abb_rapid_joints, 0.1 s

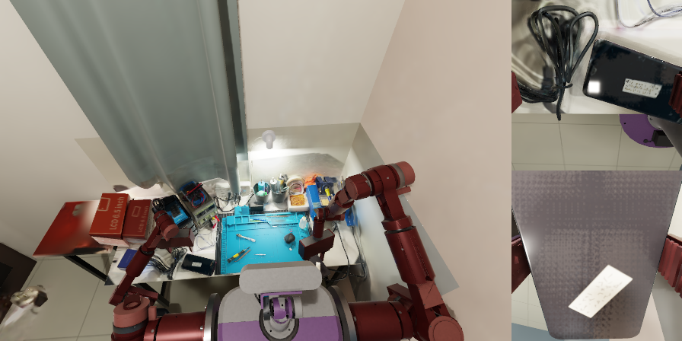R joints 31 102 88 102 17 37 -28, 307 -226 52, -29 -1 -96, 35 -93 -10, 75. L joints 50 62 -59 -114 -54 129 -51, 378 407 108, 0 1 -100, 2 -100 -1, 92. Camera -100 40 1159, 68 -1 -74, -5 -100 -3
T_ROB_R: MoveAbsJ [31.2,102.4,88.1,101.9,16.8,37.4,-27.7], vmax, fine, tool0;
T_ROB_R: g_MoveTo 75.0;
T_ROB_L: MoveAbsJ [49.6,62.3,-59.0,-114.1,-53.7,128.5,-51.0], vmax, fine, tool0;
T_ROB_L: g_MoveTo 92.0;

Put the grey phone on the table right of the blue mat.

T_ROB_R: MoveAbsJ [34.3,102.4,81.9,106.9,27.3,34.8,-34.7], vmax, fine, tool0;
T_ROB_R: g_MoveTo 56.3;
